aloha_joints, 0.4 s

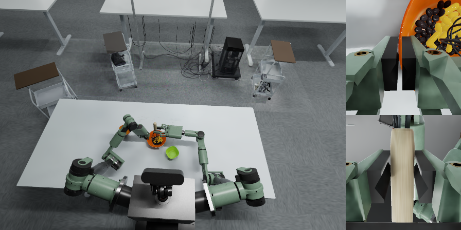R joints 125 -109 -70 -66 71 79 94, 462 100 206, 9 100 -4, -100 9 0, 21. L joints 47 96 -74 -93 -31 114 -51, 464 182 61, 6 -29 -96, -1 -96 29, 3. Camera -187 -33 1391, 55 1 -83, 5 -100 2
[0.817, 1.675, -1.285, -1.630, -0.549, 1.993, -0.888, 0.04, 2.173, -1.909, -1.224, -1.149, 1.239, 1.387, 1.645, 0.28]

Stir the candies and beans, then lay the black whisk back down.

[0.817, 1.675, -1.285, -1.630, -0.549, 1.993, -0.888, 0.00, 2.181, -1.874, -1.334, -1.077, 1.320, 1.290, 1.617, 0.00]
